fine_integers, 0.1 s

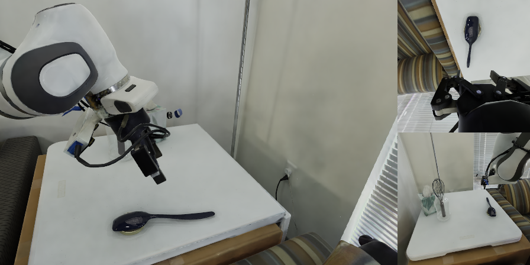R 659 -51 155, 32 -29 -90, 71 71 2, 88. Camera 310 -354 477, 77 46 -44, 54 -84 6
65896,-5119,15525,10426,25046,-2134,8797

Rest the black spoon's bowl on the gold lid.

65769,-5424,15392,10350,25044,-2317,8786
